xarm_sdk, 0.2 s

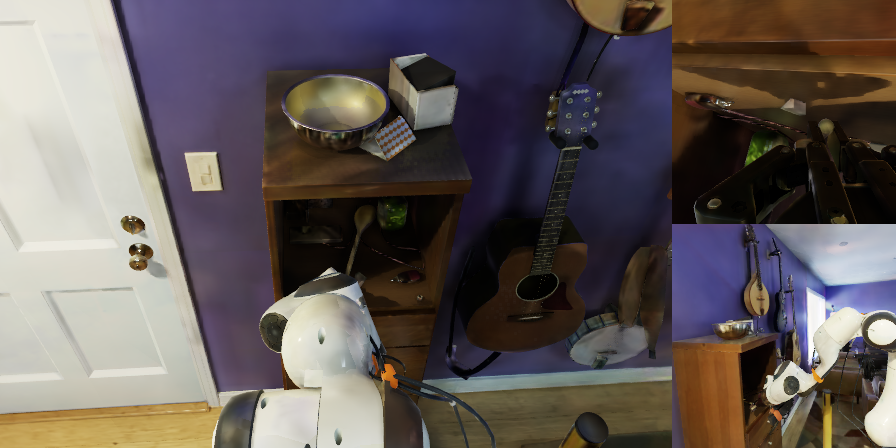R 615 -32 261, 76 -33 -56, 26 94 -21, 10. Camera -188 0 1212, 73 -2 -69, -1 -100 1
arm.set_servo_cartesian([615.4, -31.7, 261.1, -159.4, 53.4, -178.7])
arm.set_gripper_position(103)

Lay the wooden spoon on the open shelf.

arm.set_servo_cartesian([621.7, -26.3, 249.4, -162.2, 52.5, -178.2])
arm.set_gripper_position(1)
